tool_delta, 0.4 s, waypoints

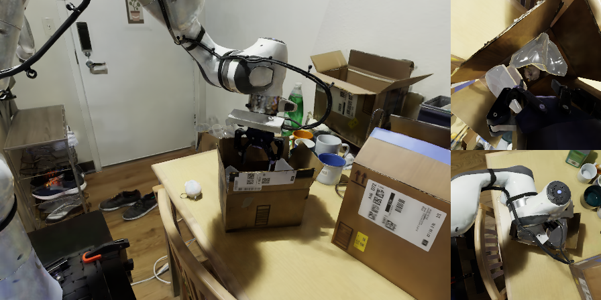R 100 432 694, -6 99 -9, -90 -1 44, 71. Camera 594, 1 48 88, 100 -3 0

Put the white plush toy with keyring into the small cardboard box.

R517505415501502501515
